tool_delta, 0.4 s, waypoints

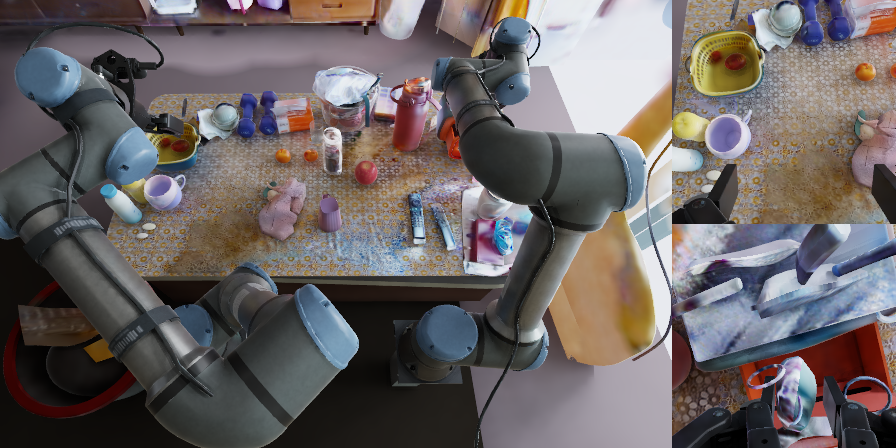R 428 848 856, 5 99 13, 96 -1 -27, 35. L -385 601 557, -1 87 49, 100 2 -1, 88. Camera 1019, 0 87 49, 100 0 0

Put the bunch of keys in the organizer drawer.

R494500540500499501465 L500500500500500500501
